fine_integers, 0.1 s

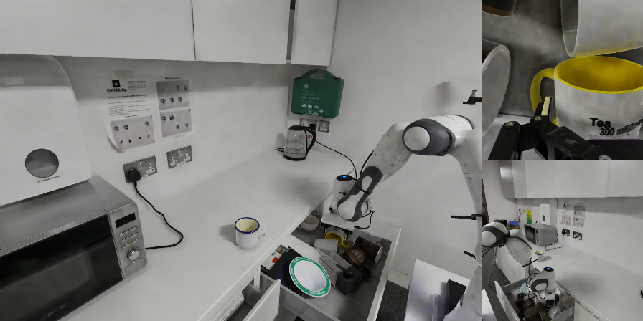R 476 -256 -165, 0 -9 -100, 99 15 -2, 88. Camera 247 775 612, 59 -72 -36, -78 -63 0
47615,-25628,-16471,20111,23353,-1092,8779

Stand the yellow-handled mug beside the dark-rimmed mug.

47819,-25930,-16552,19983,23147,-1129,8800
